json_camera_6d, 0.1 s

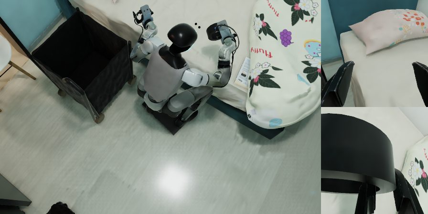R 366 -438 1595, 1 -70 71, 90 -30 -32, 19. L -127 -596 1719, -48 -81 34, 88 -46 16, 77. Camera 2068, -1 -36 -93
{"right": {"position": [0.366, -0.438, 1.595], "rotation": [-0.439, -0.644, -0.627, 0.898, -0.304, -0.317], "gripper": 0.019}, "left": {"position": [-0.127, -0.596, 1.719], "rotation": [-0.027, -0.371, -0.928, 0.876, -0.457, 0.157], "gripper": 0.077}}

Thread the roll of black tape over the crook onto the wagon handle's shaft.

{"right": {"position": [0.366, -0.438, 1.595], "rotation": [-0.438, -0.644, -0.627, 0.899, -0.304, -0.316], "gripper": 0.000}, "left": {"position": [-0.018, -0.609, 1.714], "rotation": [-0.065, -0.311, -0.948, 0.993, -0.112, -0.031], "gripper": 0.078}}
